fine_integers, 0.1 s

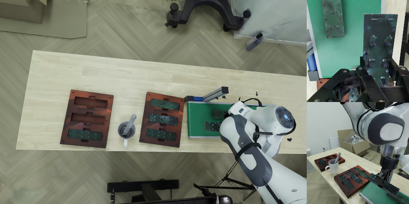R 501 -277 193, -2 0 -100, -100 8 2, 40. Camera 454 204 1004, 20 -18 -96, -3 -98 18
50086,-27692,19288,21159,-23027,-303,3993

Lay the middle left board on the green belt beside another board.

51664,-32635,17267,21687,-22650,-37,17
